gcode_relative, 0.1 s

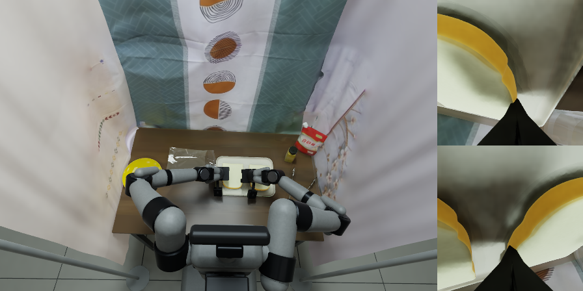R 419 -115 25, 41 33 -85, -15 94 30, 0. L 430 -1 26, 43 -22 -87, 11 97 -20, 0. Camera -120 32 1186, 53 -1 -85, 0 -100 1

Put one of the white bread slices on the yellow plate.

T1 G91 G1 X-1.1 Y0.1 Z6.8
T2 G91 G1 X0.1 Y0.9 Z7.5
